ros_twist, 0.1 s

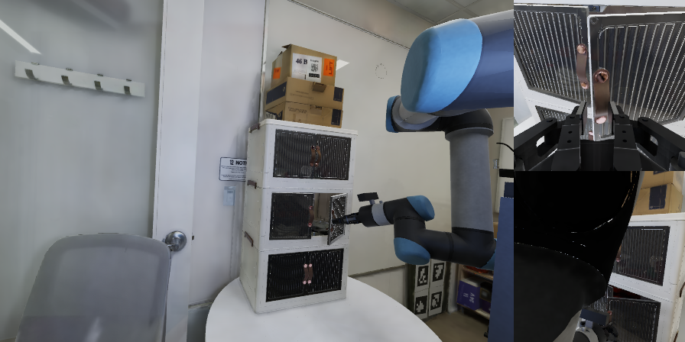R 579 -142 425, 90 23 -38, 25 -97 0, 26. Camera -68 461 628, 94 -35 -3, -35 -94 6

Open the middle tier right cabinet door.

twist: {linear: {x: 0.011, y: 0.058, z: 0.004}, angular: {x: 0.01, y: 0.00, z: -0.31}}
gripper: {position: 0.026}
